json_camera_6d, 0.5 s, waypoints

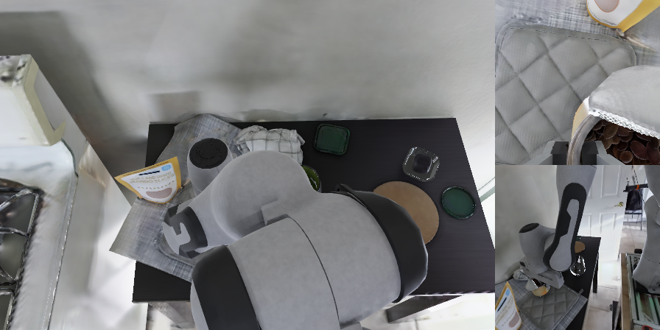R -69 102 991, 0 44 90, 19 -88 43, 10. Camera 1026, 0 -45 -89
{"arm": {"position": [-0.069, 0.102, 0.991], "rotation": [-0.982, -0.168, 0.086, 0.189, -0.882, 0.433], "gripper": 0.010}}

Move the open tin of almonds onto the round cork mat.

{"arm": {"position": [-0.057, 0.086, 0.952], "rotation": [-0.983, -0.163, 0.086, 0.184, -0.877, 0.443], "gripper": 0.007}}
